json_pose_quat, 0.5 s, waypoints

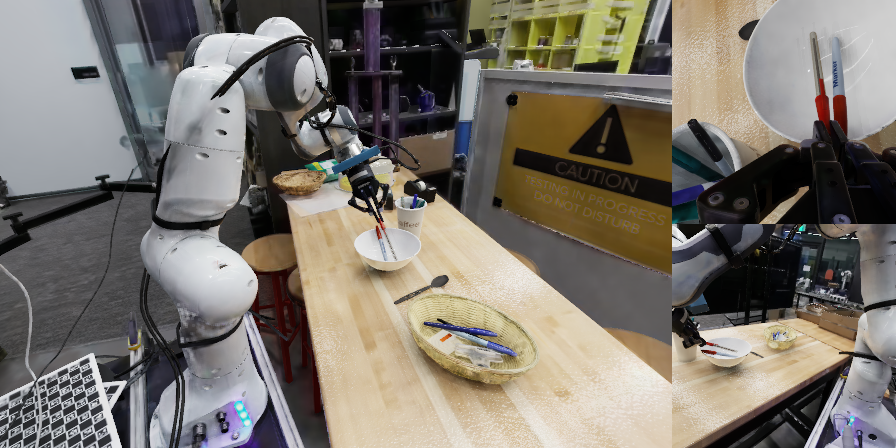R 496 203 106, 5 -64 -77, -83 39 -38, 7. Camera 3 -513 543, 39 80 -46, 88 -47 -6
{"arm": {"position": [0.496, 0.203, 0.106], "rotation": [0.139, 0.455, -0.823, 0.310], "gripper": 0.007}}

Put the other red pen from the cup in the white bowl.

{"arm": {"position": [0.499, 0.208, 0.098], "rotation": [0.142, 0.450, -0.825, 0.311], "gripper": 0.020}}
